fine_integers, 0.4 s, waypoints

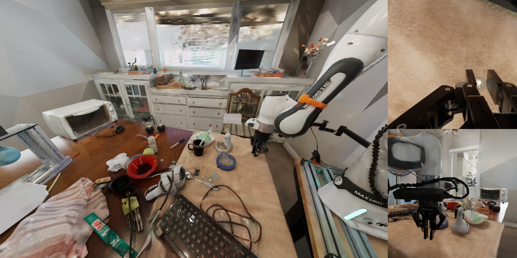R 343 -86 48, 0 -1 -100, -59 81 -1, 17. Camera 386 523 518, 45 -73 -52, -85 -53 0
34311,-8599,4776,9676,-29855,107,1662

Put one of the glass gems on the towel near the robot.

33925,-8835,2159,9660,-29856,-39,360
